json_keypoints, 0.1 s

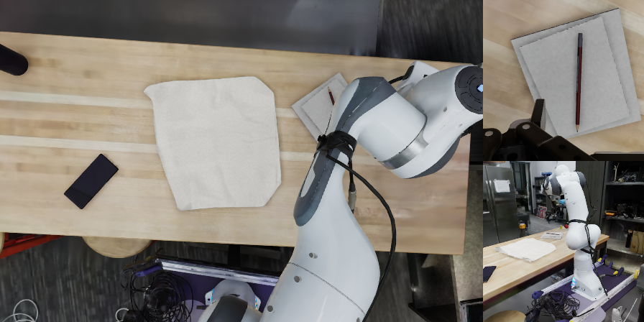R 591 -258 196, -1 0 -100, -43 90 0, 88. Camera 456 54 939, 0 -3 -100, 12 -99 3
{"arm": {"points": [591.2, -257.6, 316.3, 614.1, -306.7, 196.3, 567.0, -209.1, 196.3]}}

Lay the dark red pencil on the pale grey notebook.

{"arm": {"points": [590.8, -256.7, 316.9, 614.2, -305.9, 197.0, 566.8, -208.4, 196.8]}}
